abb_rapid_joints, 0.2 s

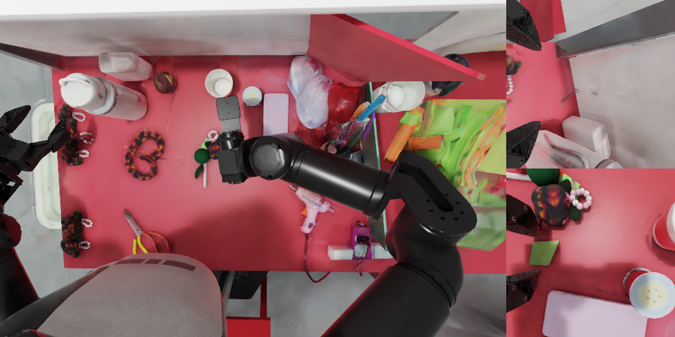R joints -49 -49 88 -112 -128 27 -69, 258 -139 27, 0 0 -100, 14 -99 0, 45. L joints 30 7 24 -131 -2 41 -38, 375 334 125, 78 -22 -58, -27 -96 0, 92. Camera 296 -203 848, -10 4 -99, -1 -100 -4
T_ROB_R: MoveAbsJ [-49.0,-48.6,88.3,-112.2,-127.9,26.8,-68.6], vmax, fine, tool0;
T_ROB_R: g_MoveTo 45.4;
T_ROB_L: MoveAbsJ [29.6,6.9,24.4,-130.7,-2.0,41.3,-37.5], vmax, fine, tool0;
T_ROB_L: g_MoveTo 92.4;

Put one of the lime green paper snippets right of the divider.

T_ROB_R: MoveAbsJ [-48.6,-48.0,88.7,-110.9,-127.0,26.9,-67.6], vmax, fine, tool0;
T_ROB_R: g_MoveTo 46.0;
